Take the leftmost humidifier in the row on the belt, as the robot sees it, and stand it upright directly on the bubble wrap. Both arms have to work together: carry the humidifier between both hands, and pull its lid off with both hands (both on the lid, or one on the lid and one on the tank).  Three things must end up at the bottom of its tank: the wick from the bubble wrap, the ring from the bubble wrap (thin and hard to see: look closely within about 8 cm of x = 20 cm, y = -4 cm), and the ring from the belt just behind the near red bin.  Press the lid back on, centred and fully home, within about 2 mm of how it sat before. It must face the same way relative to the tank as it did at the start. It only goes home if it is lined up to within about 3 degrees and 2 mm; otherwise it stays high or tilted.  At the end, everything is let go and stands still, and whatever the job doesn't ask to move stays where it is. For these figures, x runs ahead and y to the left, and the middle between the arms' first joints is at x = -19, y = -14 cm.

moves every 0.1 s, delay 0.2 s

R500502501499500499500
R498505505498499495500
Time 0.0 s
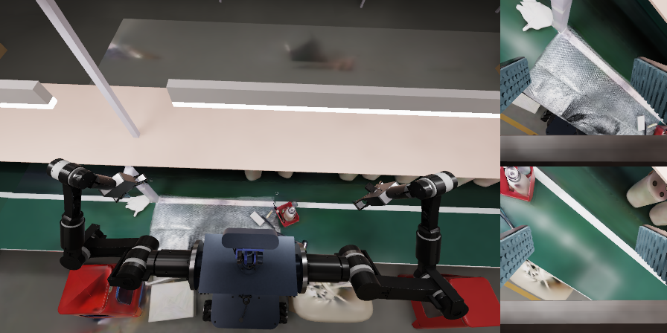C561 R627741349499595531579482558087 L379741355500595532577480560085

R497512510496498490500
R494518514494497486500
R491524518493495482500
R486531521492492479500
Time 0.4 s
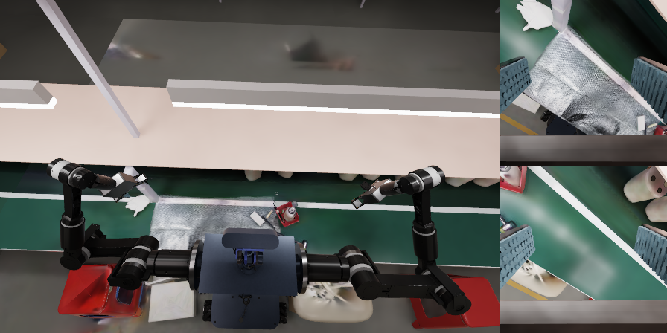C561 R626746352511596526576475561086 L379741355500595532577480560085

R480537522493489478500
R472542521493486479500
R463546519494483480500
R453551514495480483500
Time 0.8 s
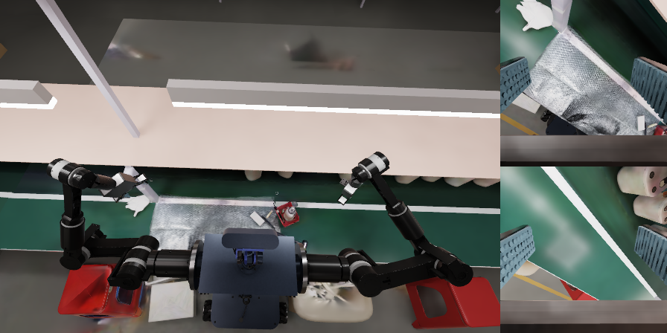C561 R617763363540589520552460575086 L379741355500595532577480560085

R445554507495478486500
R439555500496477489500
R435553492496477493500
R435549484496478497500
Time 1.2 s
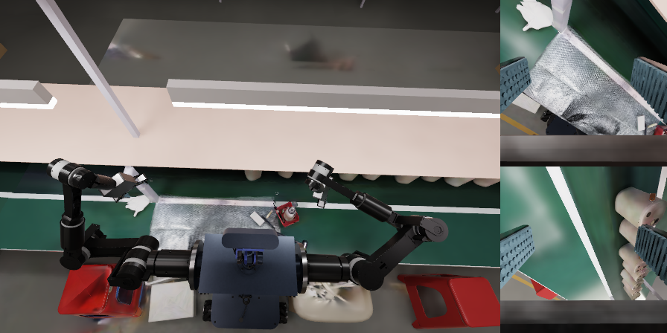C561 R598782367549583528522457588086 L379741355500595532577480560085

R440542479497481499500
R448533478497484500500
R460523480498488501500
R476513487499493501500
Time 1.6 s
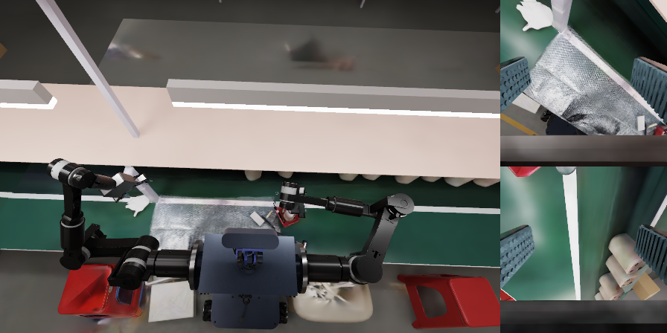C561 R574800361542583537496461592086 L379741356500595532577480560085

R490505494499497500500
R497501498
hold
hold
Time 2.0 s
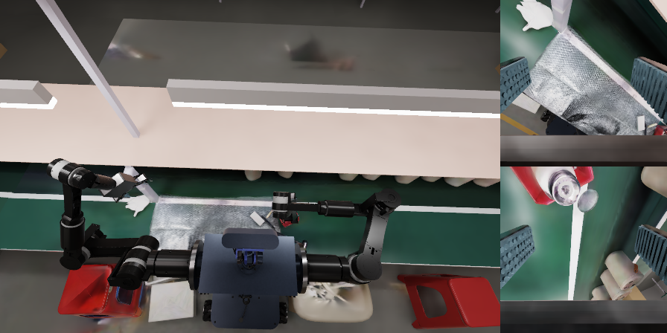C561 R568803358539583540490461592086 L379741356500595532577480560085

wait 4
R499501502
R495504508501498502500
R490508517502496503500
R486510527503494504500
R483512535505492504500
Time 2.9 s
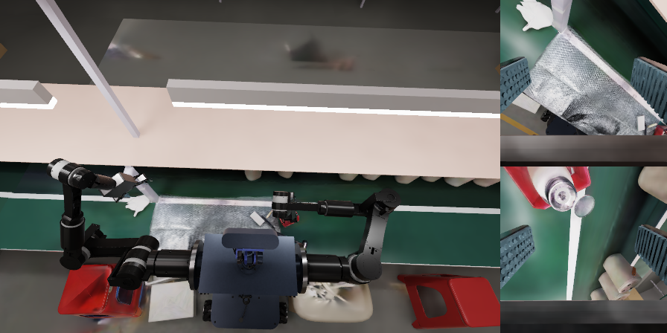C561 R565805362536584542488460591086 L379741356500595532577480560085

R482513542507490504500
R481513548508488503500
R482511553509486502500
R483509556511484500500
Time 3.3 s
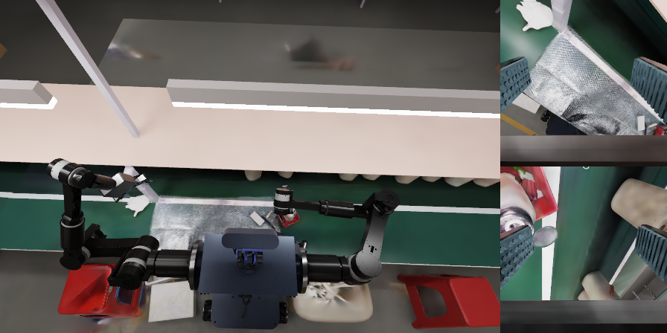C561 R557810380524580554477450584086 L379741356500595532577480560085

R486507557512483497500
R488506555513482495500
R490505553514481492500
R491504548514479489500
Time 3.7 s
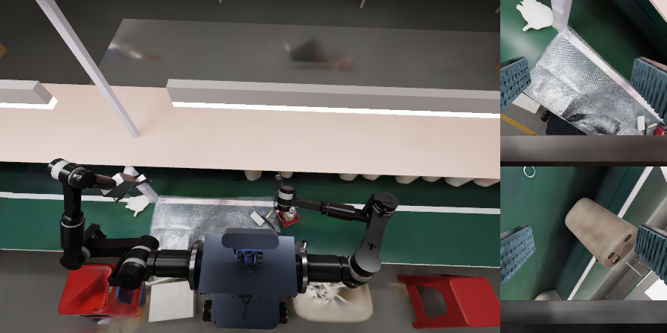C561 R551812404510568572454439564086 L379741356500595532577480560085

R492505541514478487500
R493506534514479485500
R493508526514479483500
R492511518513478482500
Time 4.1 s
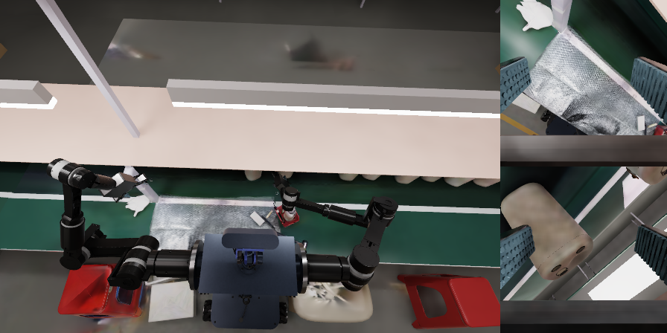C561 R547814423496551586425441532086 L379741356500595532577480560085

R491514510511479481500
R491517503510480481500
R491518498509481482500
R493520494508483484500
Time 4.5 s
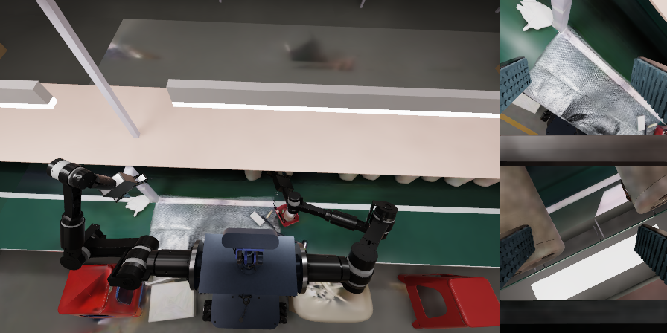C561 R543818428481539590407463496086 L379741356500595532577480560085

R493519491507486486500
R494517491505488488500
R496513493503491492500
R499508496502495495500
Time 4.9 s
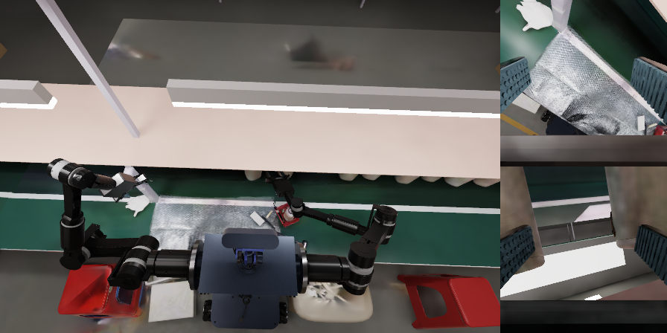C561 R540826425469536588405486472086 L379741356500595532577480560085

R500503498
hold
hold
hold
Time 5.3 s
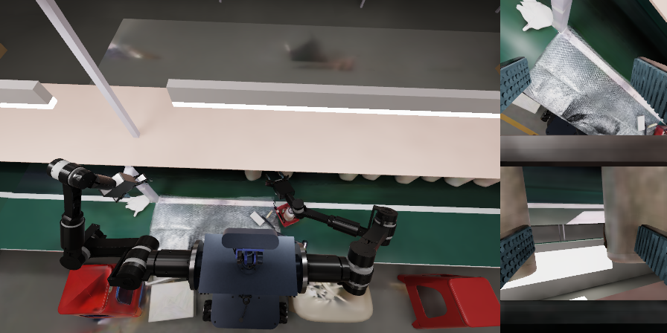C561 R540828424467536587406491468086 L379741356500595532577480560085

hold
L503502501500500499500
L511507505499499496500
L521514509497497492500
L532522511495496487500
L543527512494494483500
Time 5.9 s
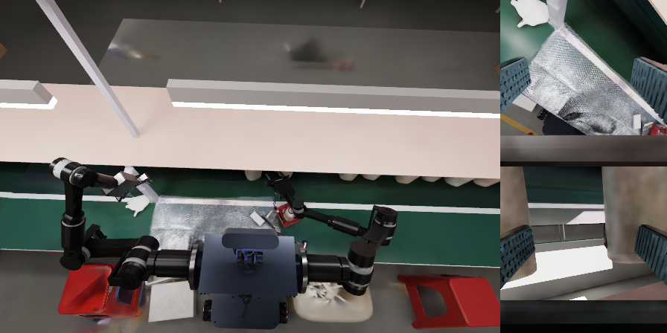C561 R540828424467536587406491468086 L384744358505595530575476562085

L552530511492491479500
L559531509488489476500
L564530507485485473500
L566528505482481471500
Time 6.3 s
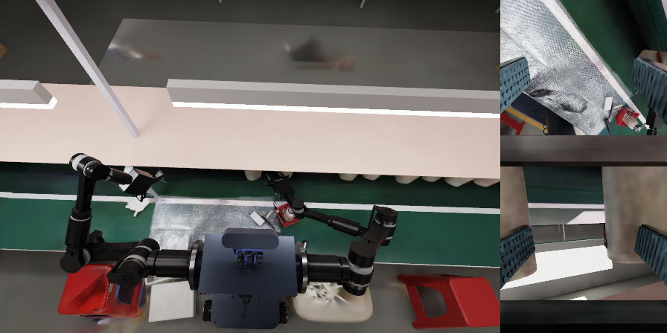C561 R540828424467536587406491468086 L406756362531593520556465575085

L565524505478478470500
L561519507474475470500
L555516511471472470500
L545515515469469472500
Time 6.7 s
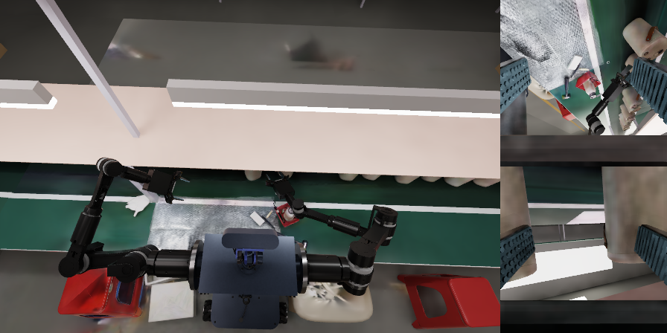C561 R540828424467536587406491468086 L434766364564577508513479597085

L534516520467468474500
L523519524467468476500
L512524526467468479500
L502528525468470482500
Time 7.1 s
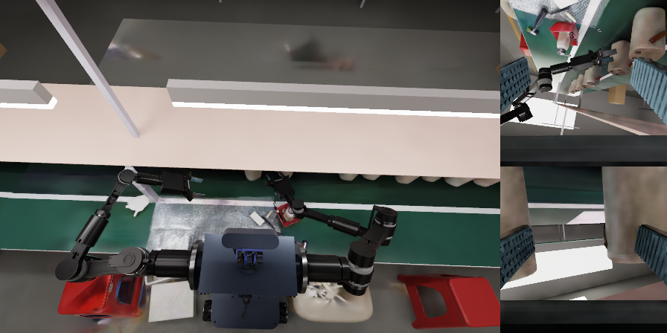C561 R540828424467536587406491468086 L450773372584552513467531589085

L496531523471473485500
L491532519474476488500
L490529514479480490500
L491523510485485493500
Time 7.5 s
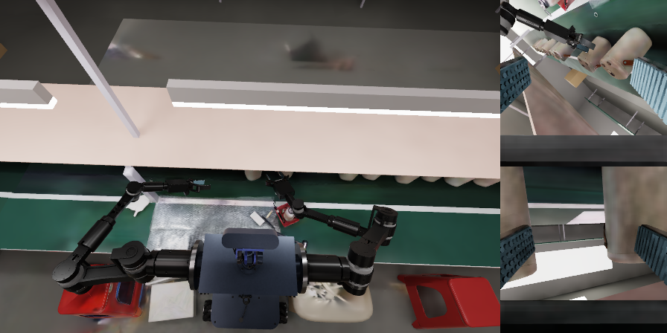C561 R540828424467536587406491468086 L449785382586542528449572548085

L494515505491492497500
L497506501496497499500
hold
hold
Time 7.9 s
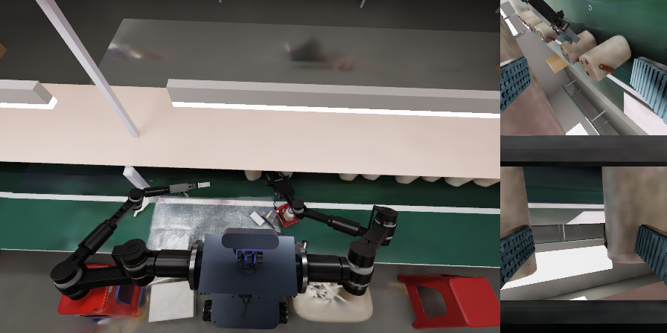C561 R540828424467536587406491468086 L447791385584542534449581529085

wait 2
L501499503499499498500
L505498510494496494500
L509497518488492489500
L512496527483489484500
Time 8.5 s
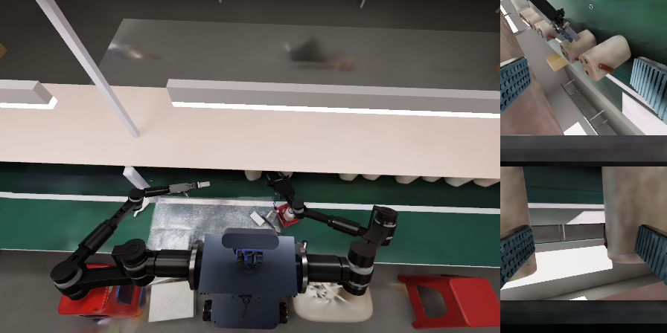C561 R540828424467536587406491468086 L447791387585540534451584524085

L515498535478486479500
L517502541473484475500
L519508544468483472500
L521515546465482470500
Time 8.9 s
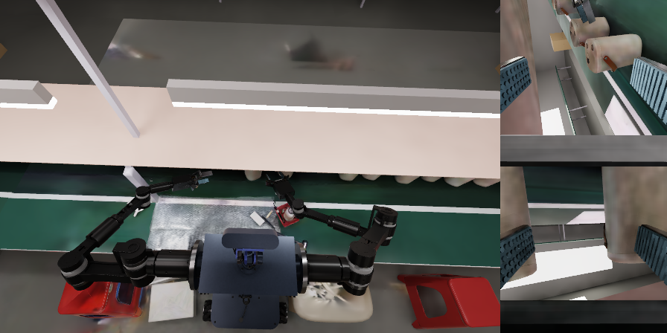C561 R540828424467536587406491468086 L454790404587525542483596477085

L522523546462482469500
L523531543460482469500
L525539537460483469500
L528545530460484470500
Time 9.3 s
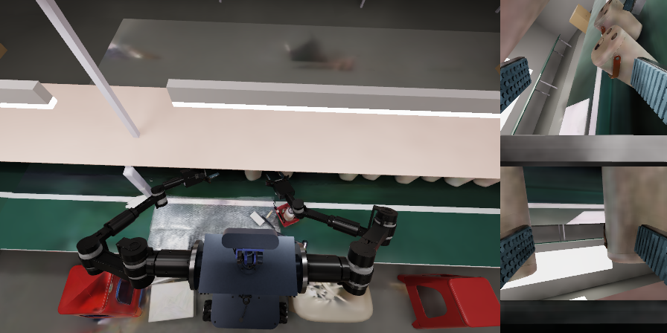C561 R540828424467536587406491468086 L462799421583517553528570434085

L530547523461485472500
L530547515464486475500
L528544508469488478500
L525538503475491482500
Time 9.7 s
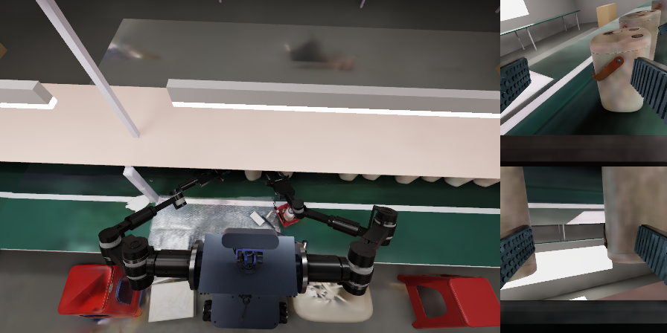C561 R540828424467536587406491468086 L473818431577519561562505421085

L519528501481494487500
L512516499489496493500
L505506499497498498500
hold
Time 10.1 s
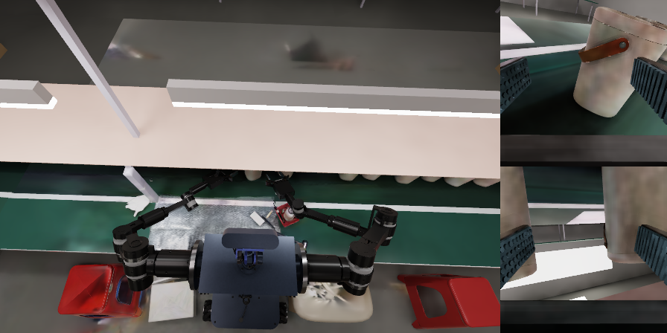C561 R540828424467536587406491468086 L480830432574523563567471432085

hold
hold
hold
R498503505500500500460 L502502503500500500460
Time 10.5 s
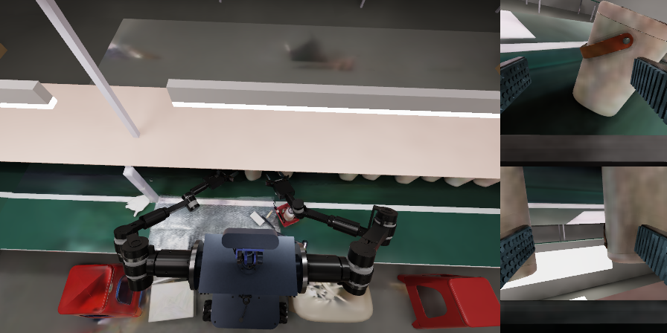C561 R540828424467536587406491468086 L480831432574523564568471432085

R497506510500500500460 L504505505500500500460
R496506510500500500460 L505506505500501500460
R496506511500500501473 L506505505500501500473
R496506512500500501493 L506505505500500500493
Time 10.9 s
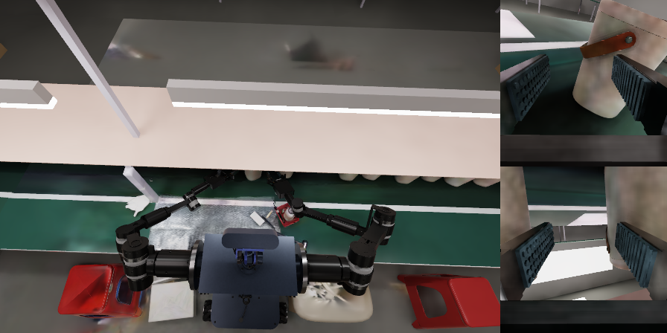C561 R539830427467536587406491468037 L482832434574523563567470432037

R496506511 L506505504
R495506510 L506505505
R494506511 L506505506
R494505510 L506505504
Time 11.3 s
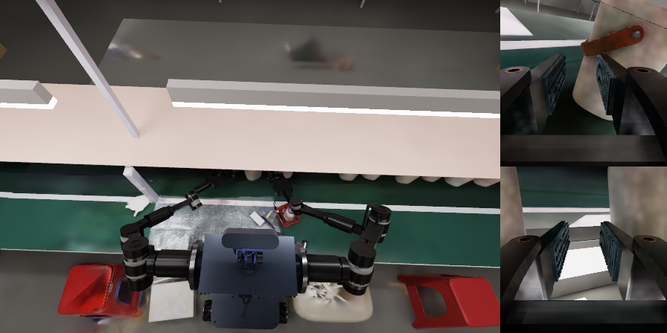C561 R538833431467536587406491468029 L484835436574523563567470432029

R493505510 L507504504
R493505511 L508504505
R492505509 L508503504
R491504508 L508503504
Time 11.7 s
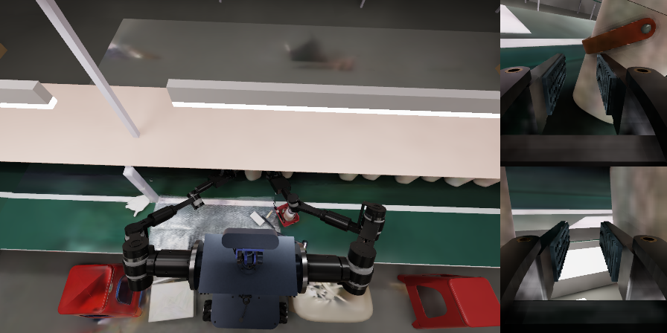C561 R536836436467536587406491468029 L487837438574523563567470432029

R489504508 L508503504
R489503508 L508502504
R492502504 L506501502
R494500501 L505500501
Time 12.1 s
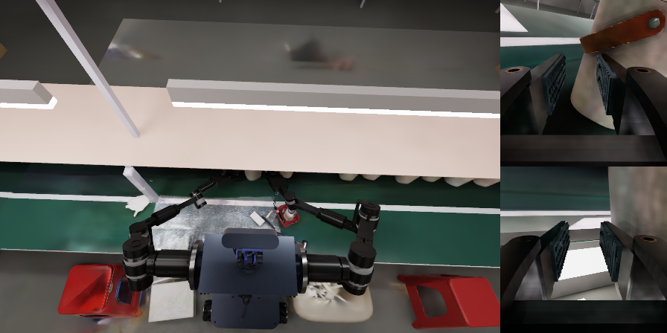C561 R532837440467536587406491468029 L490838439574523563567470432029

R495500499 L505500501
R496500499 L504500501
R496501499 L504499500
R495501499 L505498500
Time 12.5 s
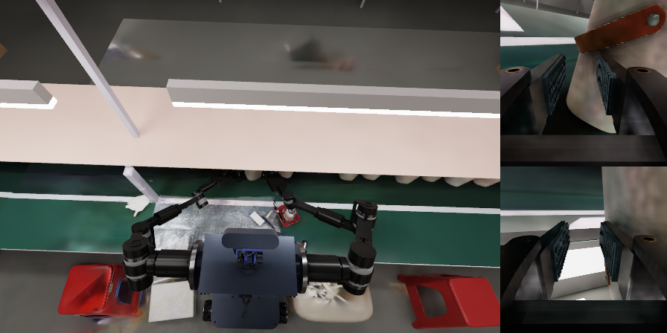C561 R530837440467536587406491468029 L492838439574523563567470432029

R494501499 L505498501
R495501499 L505499501
R495501499 L504498500
R495500499 L504497499
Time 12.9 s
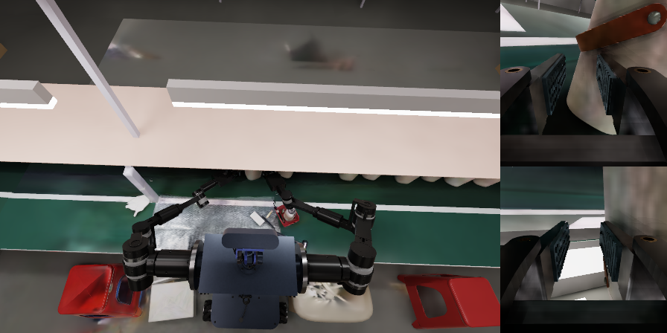C561 R530838441468536588405492469029 L492838441573523564568470433029

R495497497 L503496498
R496494497 L503494498
R497491495 L503490496
R497489494 L502488494
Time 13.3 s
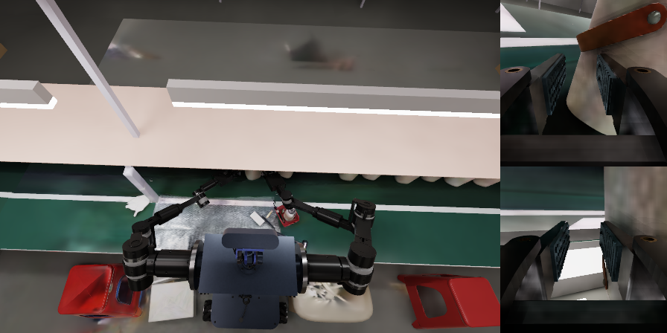C561 R531838440469536588405492470029 L492837440573524564568469433029

R496486492 L502486492
R496485491 L502485491
R497491494 L502490494
R497497498 L501496498
